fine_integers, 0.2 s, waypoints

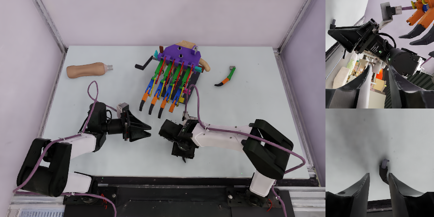R 163 -42 23, 28 -3 -96, -19 -98 -3, 30. L 209 95 151, 19 -97 -18, 39 -9 91, 26. Camera -174 18 958, 51 2 -86, 2 -100 -1
16311,-4196,2298,30940,-3031,4501,3001,20874,9500,15056,16797,4930,-1362,2618

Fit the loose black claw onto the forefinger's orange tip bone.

16001,-4830,1682,30862,-2875,4260,2928,20784,9496,15116,16865,4921,-1425,2714
